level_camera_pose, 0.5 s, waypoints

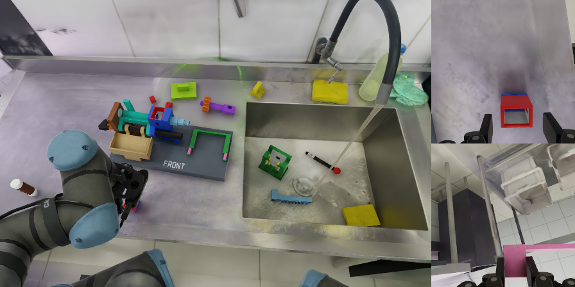R -246 702 -372, -81 51 28, -42 -19 -89, 25. L -268 711 219, 0 100 0, -26 0 -97, 54. Camera 1020, -4 88 48, 100 4 0
R439675157419551528458481411025 L433678305500600500474500403054

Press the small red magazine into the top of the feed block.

R439676157419551528458481411000 L433683305500600500474500403054
